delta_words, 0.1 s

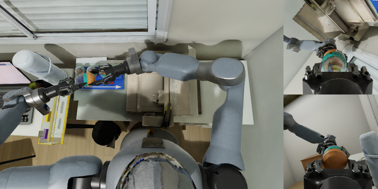R -275 703 236, -94 -7 -32, -33 34 88, 64. L -297 697 230, 91 10 40, -37 60 71, 64. Camera 1002, -4 97 22, 100 5 0

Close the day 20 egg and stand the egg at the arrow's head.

R close 35 L right 0 tipaway 0 close 42
